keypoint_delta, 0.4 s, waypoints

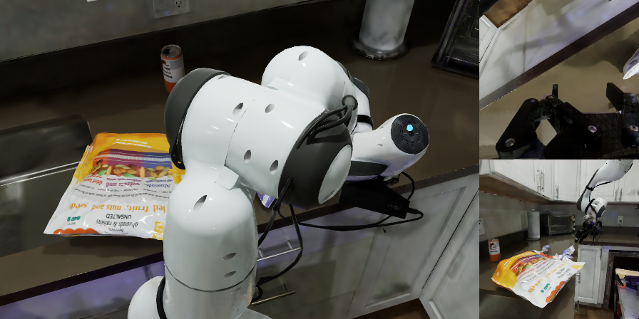R 255 967 767, -6 89 44, -97 -17 19, 71. Camera 1047, 0 76 65, 100 0 0

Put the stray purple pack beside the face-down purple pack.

R431472585494516424547512506
